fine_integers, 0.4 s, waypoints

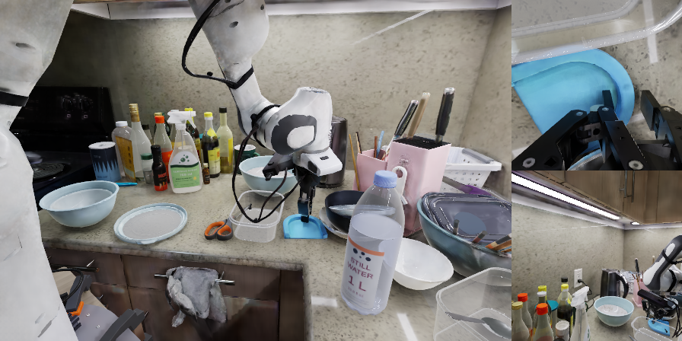R 604 -92 19, 14 3 -99, 96 25 14, 32. Camera -10 -354 400, 76 54 -36, 58 -81 0
60447,-9224,1949,18628,24117,1706,3236

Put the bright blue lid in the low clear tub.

60442,-9224,1945,18625,24117,1690,43
